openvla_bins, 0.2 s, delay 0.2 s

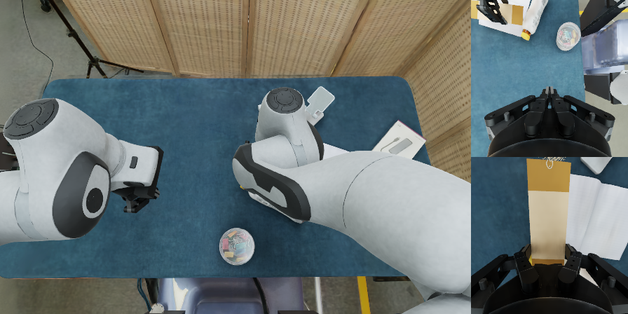R 92 10 820, 0 36 93, 98 17 -6, 65. L -192 82 624, 17 40 90, -10 92 -39, 1. Camera 868, 0 -36 -93

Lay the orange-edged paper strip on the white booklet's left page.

147 121 135 128 123 116 74 144 119 144 125 139 131 0
